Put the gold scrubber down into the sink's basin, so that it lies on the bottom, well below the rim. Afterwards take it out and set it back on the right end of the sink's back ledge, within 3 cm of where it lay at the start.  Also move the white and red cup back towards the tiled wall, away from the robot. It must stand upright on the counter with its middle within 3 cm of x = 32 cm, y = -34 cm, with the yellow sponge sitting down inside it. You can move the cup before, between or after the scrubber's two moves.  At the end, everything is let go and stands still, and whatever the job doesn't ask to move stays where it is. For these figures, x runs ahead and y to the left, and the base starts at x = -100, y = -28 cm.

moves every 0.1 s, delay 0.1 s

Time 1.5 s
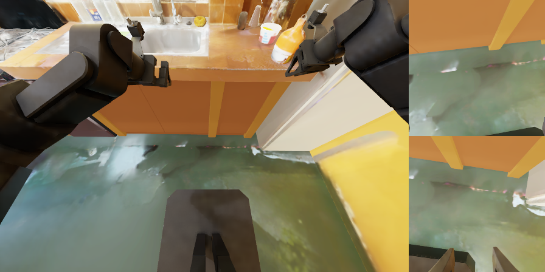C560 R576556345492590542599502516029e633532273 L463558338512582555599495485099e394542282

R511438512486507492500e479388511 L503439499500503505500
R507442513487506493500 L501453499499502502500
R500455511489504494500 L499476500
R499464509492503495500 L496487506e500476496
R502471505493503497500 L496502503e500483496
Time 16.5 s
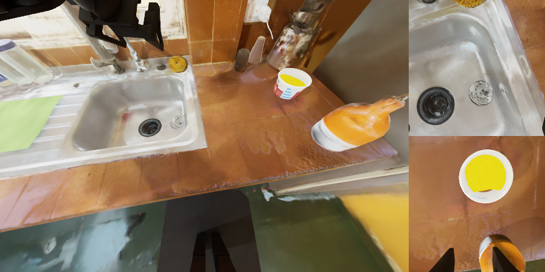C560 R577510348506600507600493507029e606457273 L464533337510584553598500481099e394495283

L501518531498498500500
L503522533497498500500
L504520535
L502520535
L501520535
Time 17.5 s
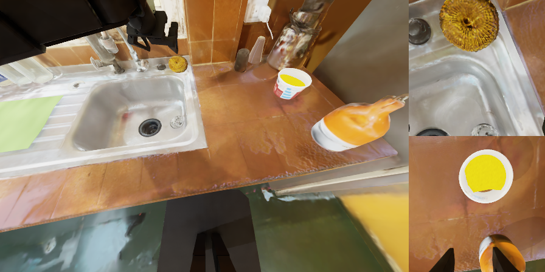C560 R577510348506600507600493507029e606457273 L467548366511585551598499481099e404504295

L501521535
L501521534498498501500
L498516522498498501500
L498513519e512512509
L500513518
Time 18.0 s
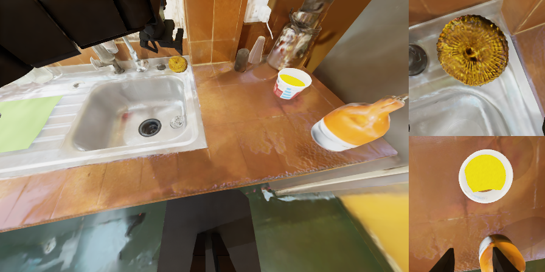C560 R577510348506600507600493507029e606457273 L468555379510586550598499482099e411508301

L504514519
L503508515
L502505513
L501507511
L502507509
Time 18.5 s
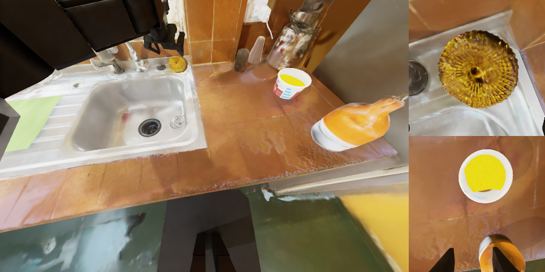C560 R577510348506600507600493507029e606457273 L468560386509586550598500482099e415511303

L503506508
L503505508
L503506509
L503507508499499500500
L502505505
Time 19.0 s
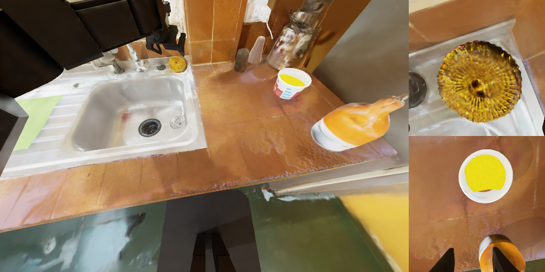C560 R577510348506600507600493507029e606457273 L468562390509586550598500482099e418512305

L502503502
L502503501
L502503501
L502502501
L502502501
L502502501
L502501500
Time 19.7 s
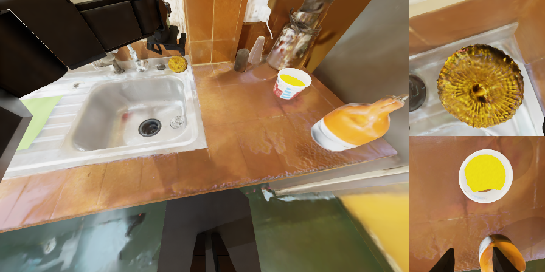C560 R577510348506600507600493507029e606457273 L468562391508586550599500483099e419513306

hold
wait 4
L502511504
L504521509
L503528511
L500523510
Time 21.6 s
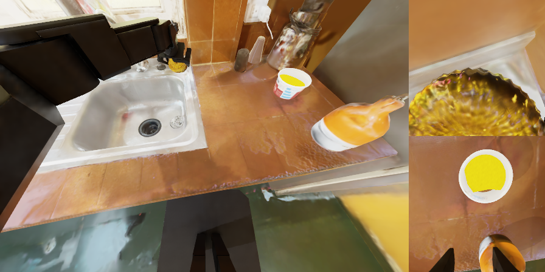C560 R577510348506600507600493507029e606457273 L471577398509586549599499483099e428520309

L498502501
L498501500
L499501500
L498501500
hold
L499501500500501500471
L499501500500501500471
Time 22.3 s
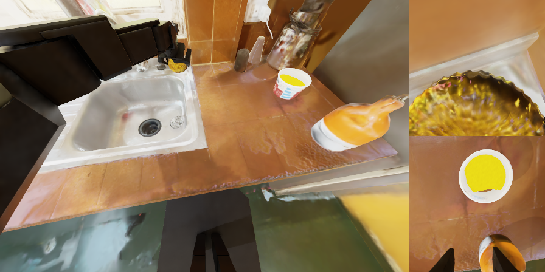C560 R577510348506600507600493507029e606457273 L472578399509586550598499483093e429521310

L497501500499499500484
L497501500499499500489
L498501500500500500489
L500501500500500500489
L498488491
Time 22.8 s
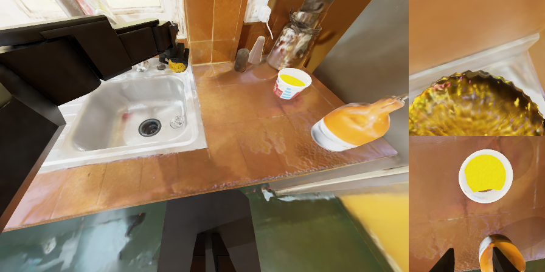C560 R577510348506600507600493507029e606457273 L471578399509586550598499483083e428520309

L498475483
L502474484501503500490
L498479480502503500490
L495490470
L493496461501503499490
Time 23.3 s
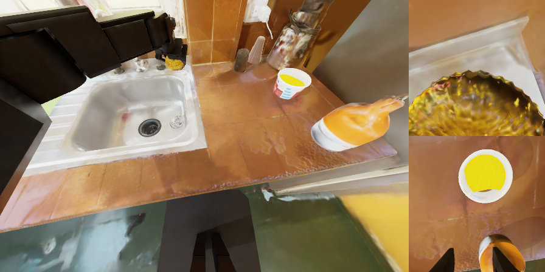C560 R577510348506600507600493507029e606457273 L470572392507587549599500485083e422518307

L494497460501503499490e466507481
R500510501504501499500 L495502460500503499490
R499521502508503499500 L498504461500503498490
R496531497508501498500e520520504 L494505465501503499490
R498538495507501499500e524527506 L491509467502503499490
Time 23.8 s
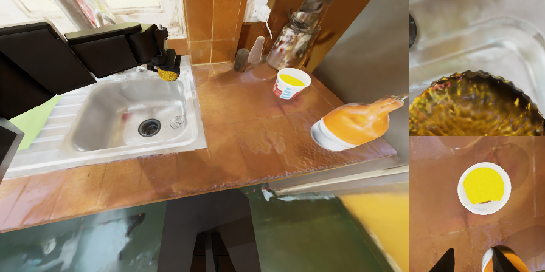C560 R577512351509598517600491501029e607458274 L464574375507587548599501484083e408521299

R495544494506501502500 L487518471
R496540494507501499500 L487522474
R494535494508500499500 L486524479
R495536494508500499500e516530510 L486525482
R497538494507501499500e516534512 L485526485e486521483
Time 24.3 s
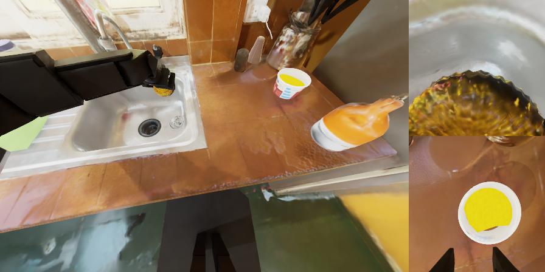C560 R576528352513593535599489493029e614468277 L458586364508587549599500483083e399527292

R494541493507501501500 L485527486e487521484
R494537495508501500500 L487528489
R494535495508501500500 L486526493
R497534495507501499500 L486527498
R497530494505501500500 L482529501
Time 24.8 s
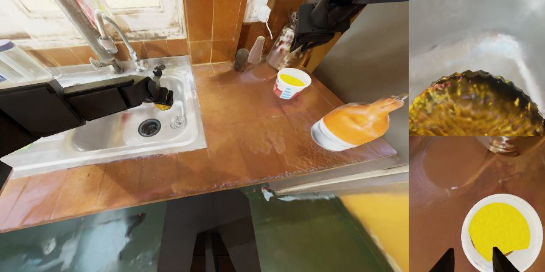C560 R574542353516586549598489486029e618481283 L454600358510586549598500481083e396536287

R498518494 L484518503
R499508495 L487514504
R502501497 L492512505
R502501498 L491515504
R502501498 L493513503
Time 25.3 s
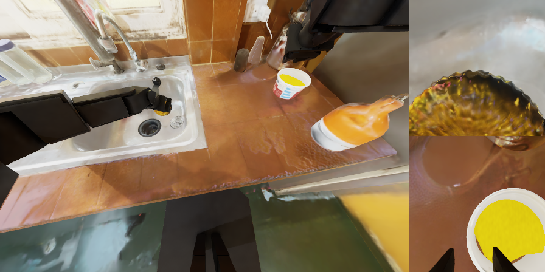C560 R573550352517583552598490485029e619488286 L448611359509587549598500482083e396541285

R502501498 L497507504e501509498
R502501498 L501505503e502509498
R502502498 L504504503
R501502498 L504503504
R500501499 L503503505
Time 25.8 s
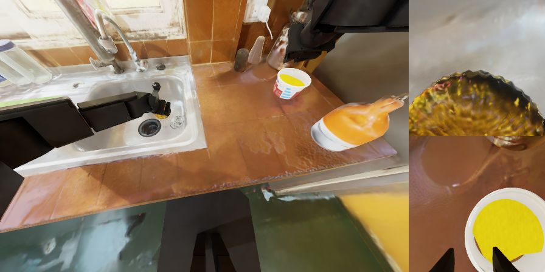C560 R574550352517583553598490485029e619489286 L446617359508587549598501483083e396544284

R500500499 L503504504
L502502504
L502500503
L502499502
L502498503
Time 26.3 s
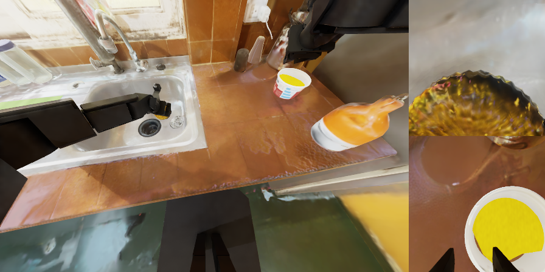C560 R573550352516583553598490485029e619489286 L446619359508587549598501483083e397545284

L502498502
L502498502
L503498502
L503498502
L502499501
hold
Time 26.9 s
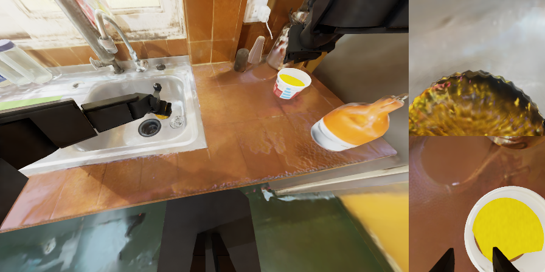C560 R574550352516583553598490485029e619489286 L447618360508587549598500483083e397545284

hold
hold
R500509505499500498500 L500499500500500500519
R500518510498500497500 L500499500500500500519
R499525512496501497500 L496487494500500500513
R499525514496501496500 L491474487
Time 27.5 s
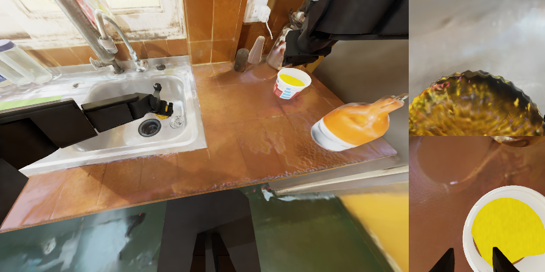C560 R574554352518584551598488485029e619490287 L447618360508587549599500483098e396545284

R497515512497500497500 L493472487
R499513508 L492467488
R500512506 L496468486
R499515503 L500468485
R499510504 L499473489
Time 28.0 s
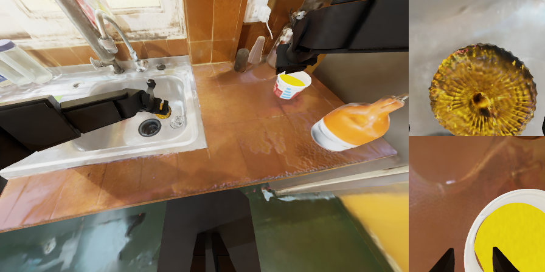C560 R575563355520585548598485485029e616494291 L444608353508587548599501484099e391540280

R500507504 L498478491
R500506505 L498481491
R500506504 L497482492
R500505504 L498484493
R500503504 L497485494
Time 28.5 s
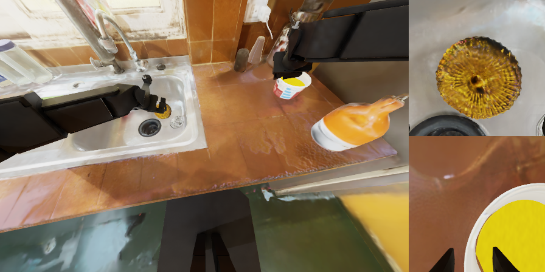C560 R575567355520586547598485486029e616497292 L444602350508587549599500483099e388537277

R500503504 L498486494
R500503504 L497486494e493497492
R500503504 L497486495e493497492
R500503504 L497489495
R500502504 L497497493
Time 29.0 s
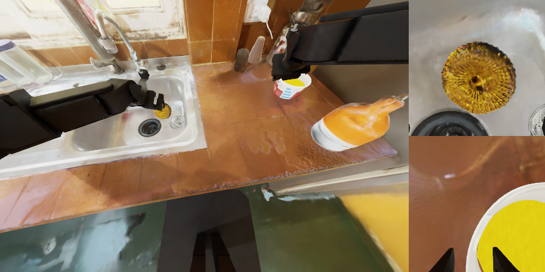C560 R575568355520585548598485486029e616498292 L444596349509586550598500483099e386535276

R500501504 L497498494
R500500504 L497498495
R500500504 L497498495
R500500502 L497498495
L497499496
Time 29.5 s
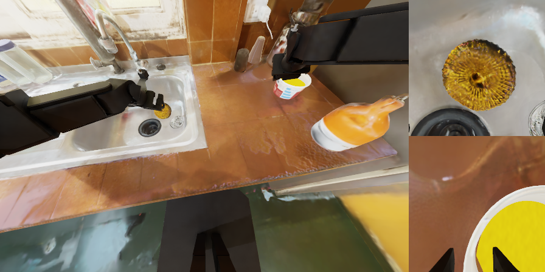C560 R575569356520585548598485485029e616498292 L444596349509586550598500483099e386535275

R498501501 L499499498
R498501501
R498500500
hold
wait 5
R499500500500500500470
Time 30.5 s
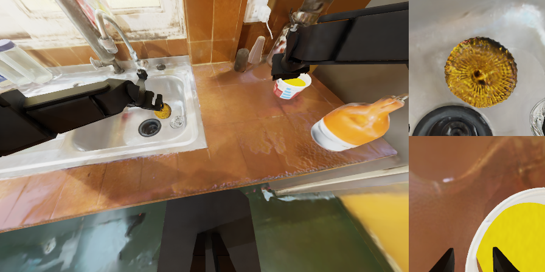C560 R575569356521585548598485485029e616498292 L443595348508586550598500482099e385535275

R499500500500500500470
R499500500500500500484
R499500499500500500495
R499500499500500500495
R500500500500500500495
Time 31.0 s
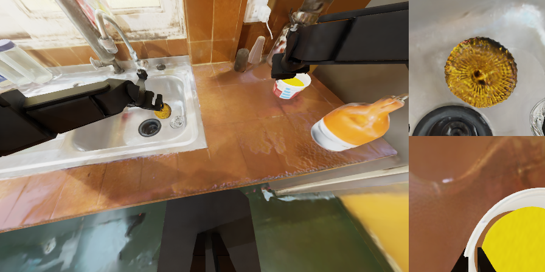C560 R575569356521585548598485485006e616498292 L443595348508586550598500482099e385535275

R500491500
R500481500
R500474501
R501468504
R500475504503499500495
R500484503
R501492501
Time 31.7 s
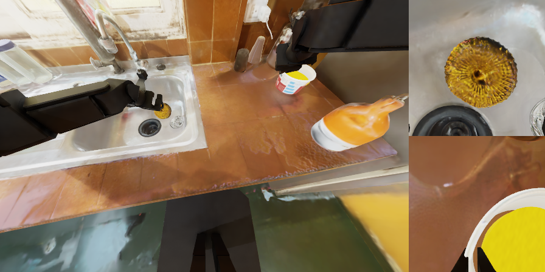C560 R575562356521586547598485485006e616494291 L443595348508586550598500482099e385535275

R501492501
R501491501
R501492501
R501494501
R502498500
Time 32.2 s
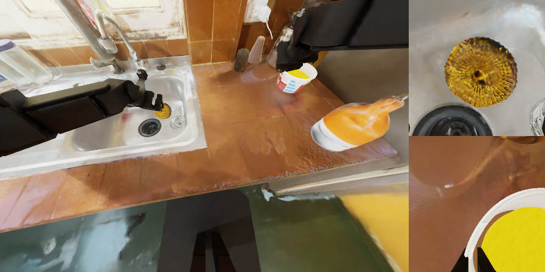C560 R575561356521585548598484485006e616493291 L443595348508586550598500482099e385535275

hold
hold
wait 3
R488497502
R475494504
R462492506
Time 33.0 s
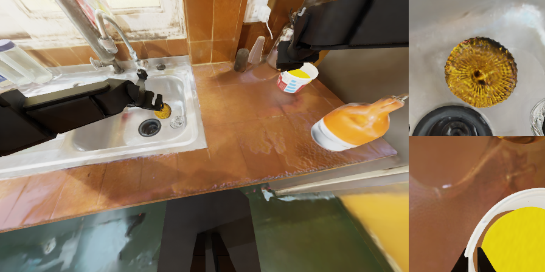C560 R574560356522585547597484484006e614492292 L443595348508586550598500482099e385535275

R456492508501496500495
R460495508500493501495
R465497508500491501495
R467496509501490500495
R465496509501490500495
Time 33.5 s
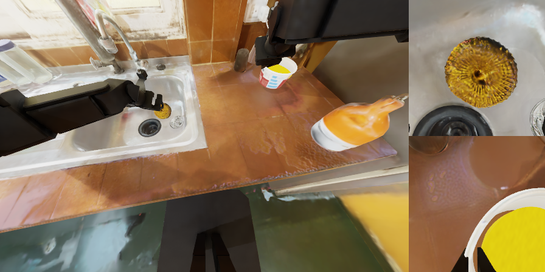C560 R555558358515586549599484497006e603490299 L443595348508586550598501483099e385535275

R465495511501490500495
R466496512501491500495
R468496514502492500495
R467496515502492500495
R467497516501492500495
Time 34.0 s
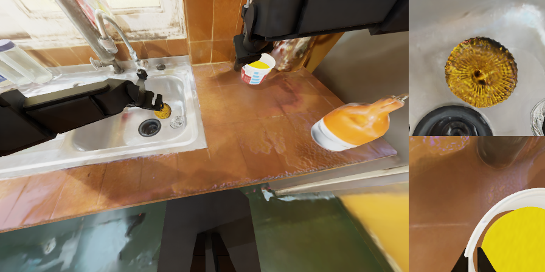C560 R537557361505586552598485516006e594489303 L443595348508586550598501483099e385535275

R467498517501492499495e478507511
R469499519501493499495e478509511
R467503518500494502495
R469509517499494501495
R468507518499493500495
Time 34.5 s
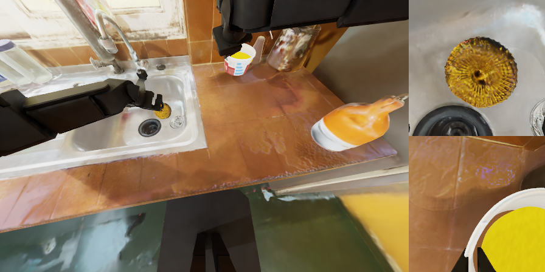C560 R522554367498584554594483530006e584489307 L443595348508586550598501483099e385535275

R469504521500494500495
R470504522500495501495
R471506521500495501495
R472507521500495501495
R472510521499494500495 L503508504
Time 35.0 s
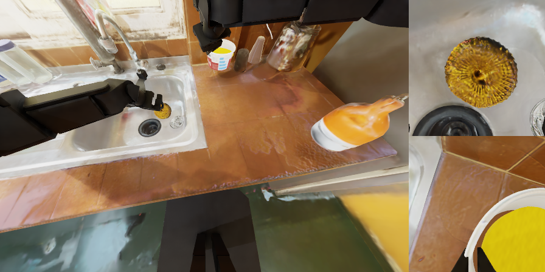C560 R506554375490585552588483544006e572491310 L443595348508586550598501483099e385535275

R474512520499495500495 L505515508
R485512515e484519506 L504516507
R496518509e494521505 L505517507
R498523504499502502495 L503516507
R500524503 L503516506
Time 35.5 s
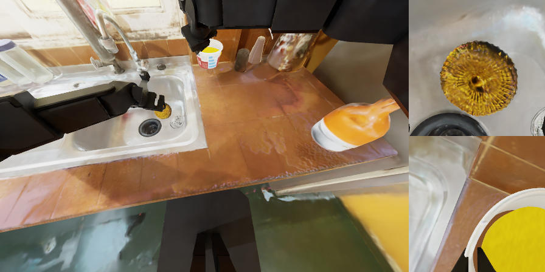C560 R495557381486585551584483552006e562496312 L444598350509586551598500483099e387536276

R499521502 L503516505
R498516501 L502513504
R498515501 L501509503
R498515501 L500507502
R499517501 L500507502
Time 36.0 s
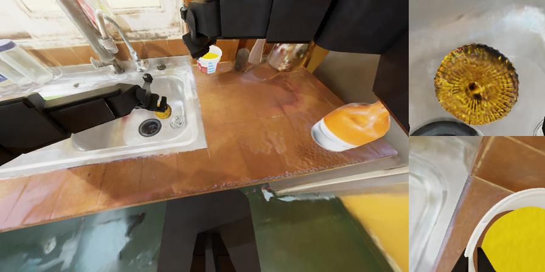C560 R495562382485585551584484552006e562500313 L445602351509586550599500483099e388538278

R500517500 L500506502
R499517500 L501506501
R500513501 L501505501
R500511500 L500503500
R499509501
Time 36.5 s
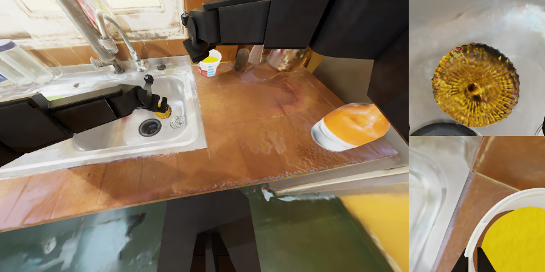C560 R495566382485585551584484552006e561502314 L445603352509586550599500483099e389539278

R499508501
R499508501
R499508500
R499507500
R499503500
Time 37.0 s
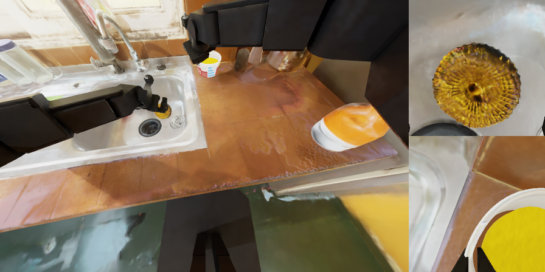C560 R495567382486585551584484551006e561503314 L445603352509586550599500483099e389539278

hold
hold
hold
R500500500500500500517
R500500500500499500517
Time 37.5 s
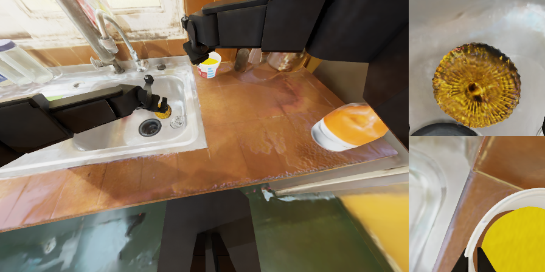C560 R495568382486585551584484551007e560503314 L445603352509586550599500483099e389539278

R500500500500499500513
hold
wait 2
R499486498 L501508504
R496471496 L502515508
R494464495 L502518508
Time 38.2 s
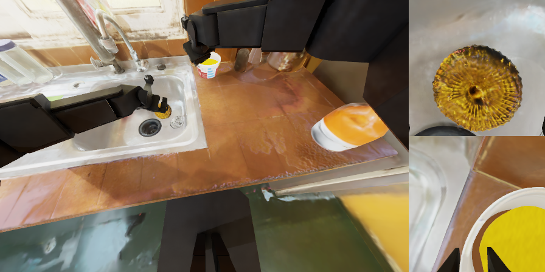C560 R495567382486585550584483551021e561502314 L445605353509586550599500483099e390540279

R498457493 L502518509
R503463487 L501516510
R507469486 L501516509
R512475492e520490496 L501512507
R512478494e519493497 L500510506
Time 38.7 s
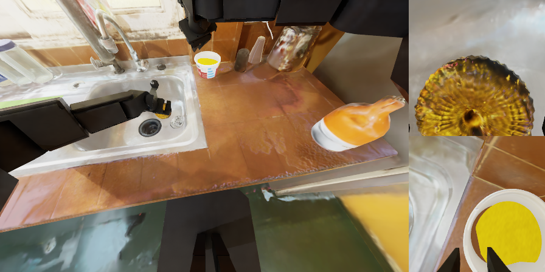C560 R495551378486585551584483551021e563493312 L446613357509586550598500483099e394544282

R508484492 L500508505
R508486492 L501507504
R507484495 L502506503
R507485496 L502504503
R506488495 L502504502
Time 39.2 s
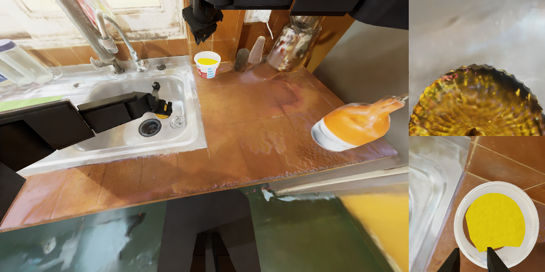C560 R499546376486585551584483551021e568491311 L446616359508586550599500483099e396545283

R507489495 L501504502
R506488495 L501504502
R506487496 L501504502
R505490497 L502502501
R504493497 L502501501
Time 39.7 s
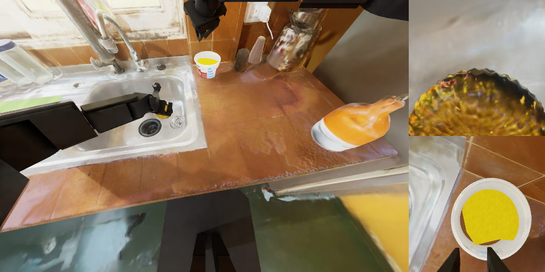C560 R500543375486585551584483551021e570489310 L446618360508586550599500483099e396546283

R503495497 L502500500
R503496498
R503495498 L502500500
R503495498
R503495499
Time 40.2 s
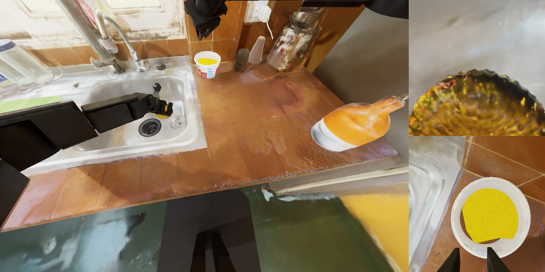C560 R501542375486585551584483552021e571488309 L446618360508586550599500483099e397546283

R501497499
hold
hold
hold
hold
L500500500500501500471
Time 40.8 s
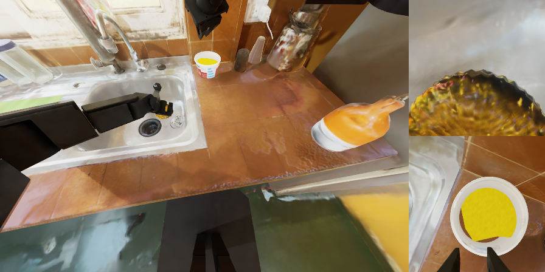C560 R501541374485585551584483552021e572488309 L447618360508586550599500483099e397546284

L500500500500501500471
L499500500500500500484
L499500500500500500489
L499500500500500500489
L499500500500500500489
R508498497500500502500 L502485499
R516495493500499504500 L504470497
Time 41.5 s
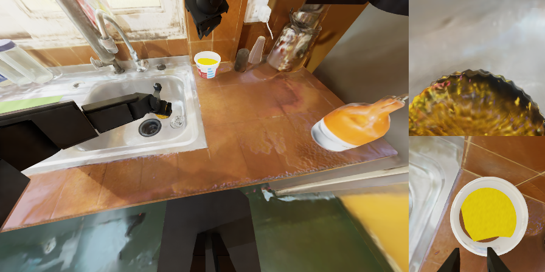C560 R501541374485585551584484552021e573488309 L447618360508587549598500483083e397546284

R521495493501499504500 L509462497
R521495493501498504500 L512455500503502499490
R516495490501497504500 L509455500
R517495489501497504500 L511453501502501499490
R511497493501498502500 L507466501503501499490
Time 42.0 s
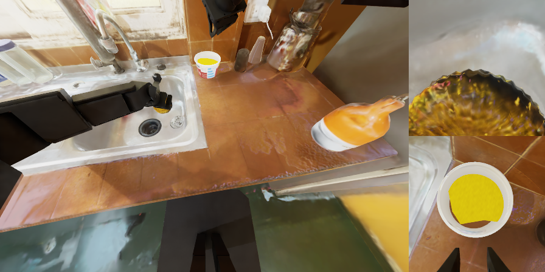C560 R512538371478583551584489553021e586488306 L451604359508588547599500483083e396541285

R512497493501498503500 L509468505503502499490e498493500
R513495492501497504500e524508493 L510465506e501492503
R521495490501498504500 L516457510503500497490
R515499496501500503500 L517465508503502498490
R512506492499498502500 L522466510503503498490
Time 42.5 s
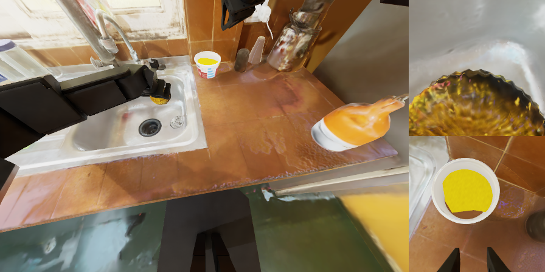C560 R520533368472580553584493555021e599489301 L453592361506588547599501485083e396536287

R513505490500497503500 L523466512502502498490
R521503490500498505500 L524459517503502498490
R524504491499498505500 L521463523503501499490
R522504490499498505500 L516468529
R514505492499499503500 L511478523
